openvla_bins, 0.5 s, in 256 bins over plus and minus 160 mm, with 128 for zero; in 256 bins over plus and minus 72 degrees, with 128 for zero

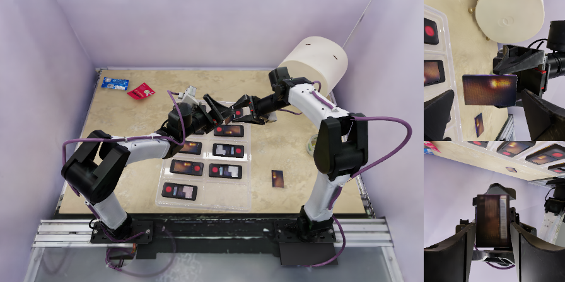R 82 -94 831, -76 29 58, 16 95 -26, 43. L 46 -90 831, 70 -49 51, 41 -30 -86, 86. Camera 859, 1 -48 -88

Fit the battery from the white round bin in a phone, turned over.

128 128 128 128 128 128 88 128 128 128 128 128 129 162
